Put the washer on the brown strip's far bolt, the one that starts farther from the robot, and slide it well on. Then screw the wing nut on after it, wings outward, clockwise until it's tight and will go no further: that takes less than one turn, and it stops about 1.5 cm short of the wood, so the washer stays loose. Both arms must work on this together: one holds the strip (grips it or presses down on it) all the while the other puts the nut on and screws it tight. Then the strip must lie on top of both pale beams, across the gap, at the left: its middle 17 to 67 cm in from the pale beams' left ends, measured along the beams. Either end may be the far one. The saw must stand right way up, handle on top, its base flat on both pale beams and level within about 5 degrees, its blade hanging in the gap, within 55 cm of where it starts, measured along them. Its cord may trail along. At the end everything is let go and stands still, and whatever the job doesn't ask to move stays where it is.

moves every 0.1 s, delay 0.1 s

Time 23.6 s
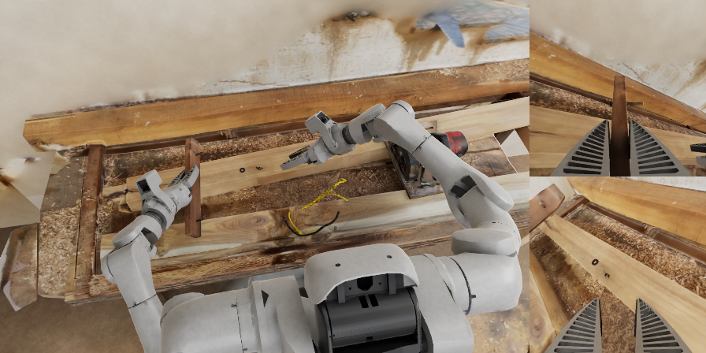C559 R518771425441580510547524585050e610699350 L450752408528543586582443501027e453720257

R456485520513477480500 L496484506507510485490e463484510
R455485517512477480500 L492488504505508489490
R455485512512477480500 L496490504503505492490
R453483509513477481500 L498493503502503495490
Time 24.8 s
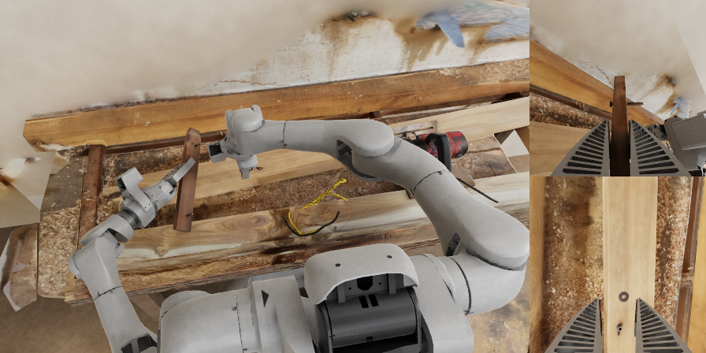C559 R486774419495597522477478595050e559677361 L449747409547528584568429485027e440714262

R499505501
hold
hold
hold
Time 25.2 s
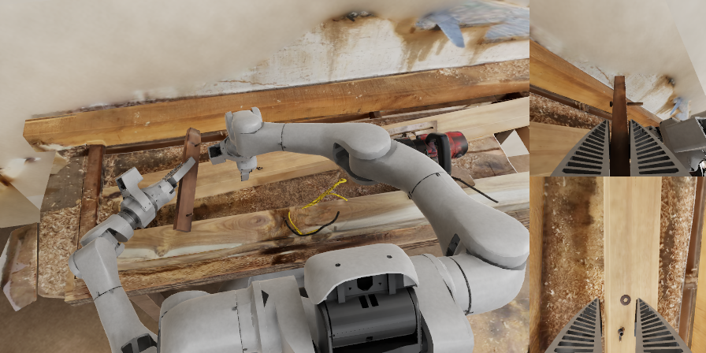C559 R486776419495598521477478595051e558678360 L449747410547527584568429485027e440714262

hold
hold
hold
R500505501
R500511501
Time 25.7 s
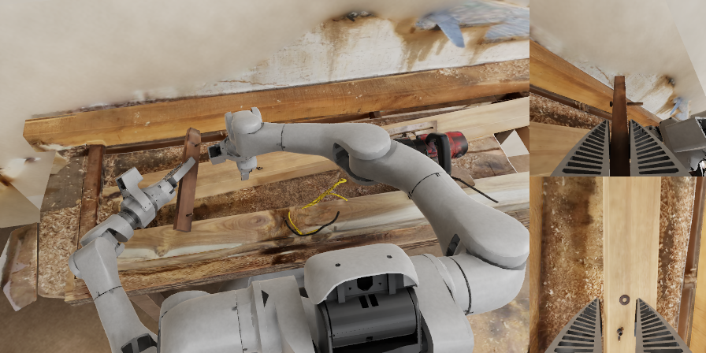C559 R486777419495597522476478595051e557678360 L449747410547527584568429485027e440714262

R500513500
R499511500
R499507501
R499505501
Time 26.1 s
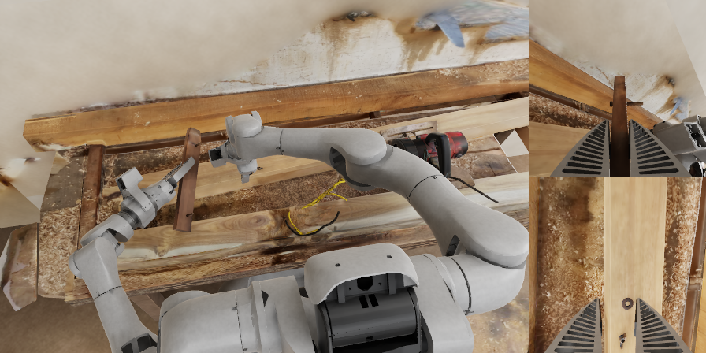C559 R486781419495598521476478595051e556680358 L449747410547527584568429485027e440714262

R500504501
R500503500
R500502501
R500501501
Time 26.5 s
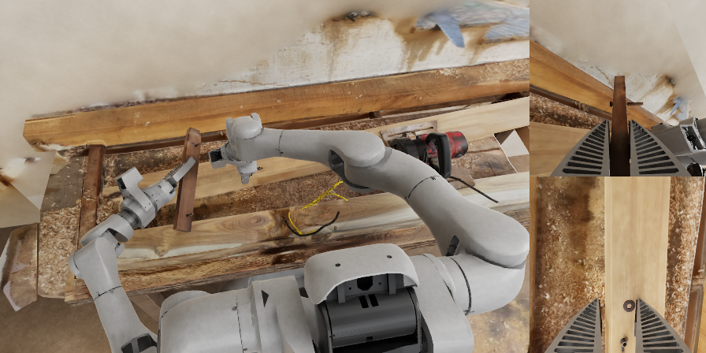C559 R486782419495598521476478595051e556681357 L449747410547527584568429485027e440714262

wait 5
R500501500
R500502500
hold
hold
